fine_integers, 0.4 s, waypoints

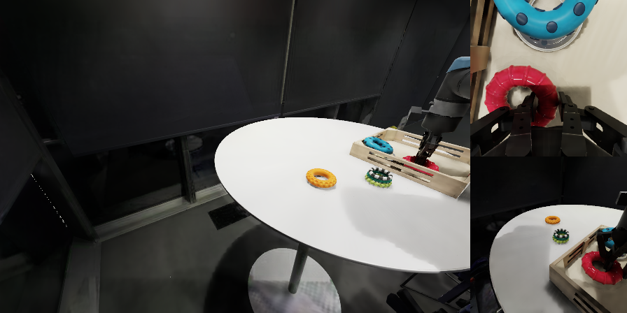R 440 -261 34, 0 0 -100, 33 -94 0, 27. Camera 278 551 364, 76 -43 -50, -50 -87 -2
44025,-26065,3444,30963,5298,9,2740

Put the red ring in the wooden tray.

44029,-25942,3106,30983,5306,-8,33
